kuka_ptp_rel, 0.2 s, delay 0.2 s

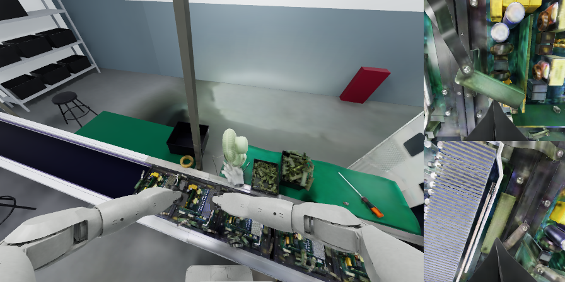R joints -39 -21 91 73 -110 -17 -54, 458 15 36, 21 0 -98, 5 -100 1, 0. L joints 40 45 -89 -78 90 35 -25, 480 240 38, 16 -5 -99, -30 -95 0, 0. Torso joints -37. Base. Camera 159 58 968, 66 0 -75, 0 -100 0

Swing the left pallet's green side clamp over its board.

R: PTP_REL {A1 -0.04, A2 -4.32, A3 -0.50, A4 6.26, A5 -0.08, A6 1.44, A7 -1.91}
R: GRIP(51.4)
L: PTP_REL {A1 0.18, A2 -1.00, A3 0.11, A4 1.03, A5 0.20, A6 0.42, A7 -0.12}
SET_base({forward 0.0, left 0.0, turn_left 0.06})
